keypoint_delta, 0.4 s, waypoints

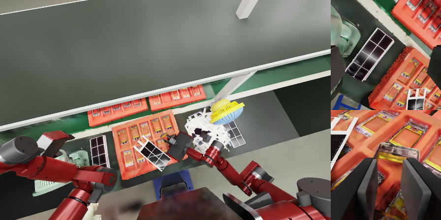R 14 804 74, -66 62 43, 55 0 84, 20. L -460 605 29, -8 96 26, 57 -17 81, 78. Camera 904, 0 95 31, 100 0 0

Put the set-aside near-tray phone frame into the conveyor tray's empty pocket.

R499501508496498495505497508
